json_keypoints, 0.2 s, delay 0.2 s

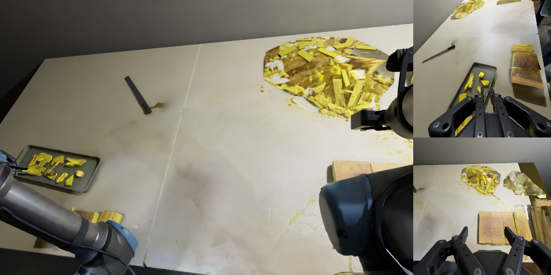R 377 -378 428, 49 2 -87, 0 -100 -2, 88. L 371 750 183, 31 -52 -79, -94 -28 -19, 17. Camera 0 -199 937, 54 28 -79, 16 -96 -23
{"right": {"points": [318.8, -379.7, 533.0, 377.1, -324.0, 429.1, 377.2, -431.5, 427.2]}, "left": {"points": [333.2, 812.3, 277.8, 353.2, 744.4, 179.2, 388.3, 754.7, 186.2]}}

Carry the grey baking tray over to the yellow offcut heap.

{"left": {"points": [358.0, 878.7, 213.7, 360.4, 808.8, 114.4, 396.8, 806.5, 124.1]}}
